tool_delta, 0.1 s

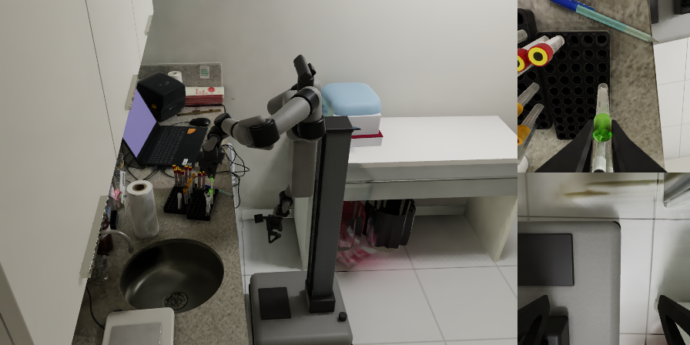R 56 1650 1852, -30 95 -2, -7 0 100, 89. L -184 1092 1574, 1 100 0, 99 -1 -15, 14. Base. Camera 1224, 0 56 83, 100 0 0

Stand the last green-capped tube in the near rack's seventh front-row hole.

R500500500 L501502508500500500495 B500500500
